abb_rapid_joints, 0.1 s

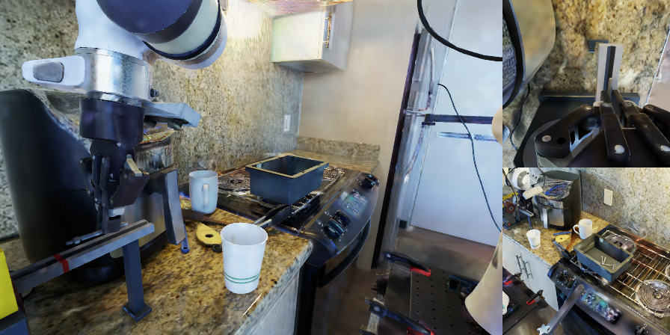R joints 27 22 6 -104 6 130 -62, 540 384 151, 0 16 -99, -100 0 0, 5. Camera 205 535 319, 53 -81 -25, -83 -55 3
MoveAbsJ [27.4,21.8,6.3,-104.4,6.4,130.3,-61.9], vmax, fine, tool0;
g_MoveTo 5.3;

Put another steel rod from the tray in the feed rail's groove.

MoveAbsJ [27.3,22.1,6.2,-104.1,6.1,130.0,-61.4], vmax, fine, tool0;
g_MoveTo 0.0;
